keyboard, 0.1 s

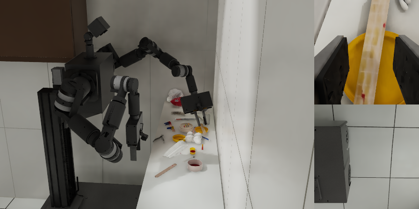R -92 721 1379, 1 100 0, -11 0 -99, 86. L 240 754 1774, 24 83 -51, -97 15 -21, 29. Camera 800, 0 34 94, 100 0 0

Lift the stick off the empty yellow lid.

L> f2 s1 x1
